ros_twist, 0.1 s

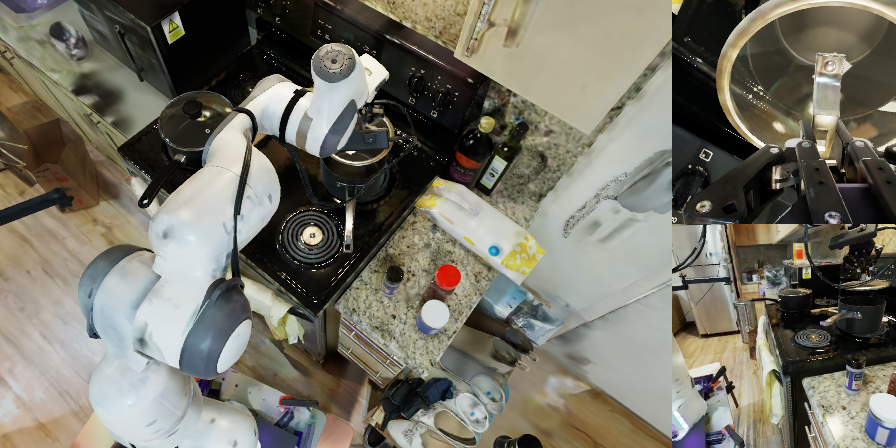R 713 -33 214, 43 0 -90, -35 92 -17, 18. Camera 76 -239 1007, 42 17 -89, 39 -92 1

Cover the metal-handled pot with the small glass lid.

twist: {linear: {x: 0.001, y: 0.000, z: -0.003}, angular: {x: 0.00, y: 0.00, z: 0.00}}
gripper: {position: 0.000}
